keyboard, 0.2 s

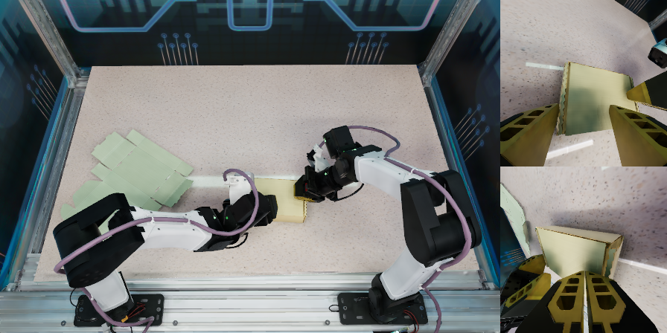R 127 899 438, -60 80 2, 79 61 -4, 0. L 19 893 416, 34 65 68, 92 -39 -8, 66. Camera 951, 0 86 50, 100 0 0

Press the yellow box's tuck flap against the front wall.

L> d1 x1
